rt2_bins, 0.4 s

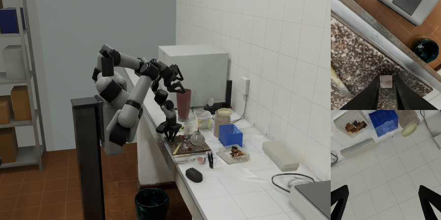R 277 -251 383, 78 4 -63, 29 86 41, 89. L 295 -79 27, -1 1 -100, -51 86 1, 20. Camera -368 -1632 814, 35 87 -34, 93 -38 0

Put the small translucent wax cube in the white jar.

0 128 128 128 128 128 128 3 128 129 130 128 128 128 234
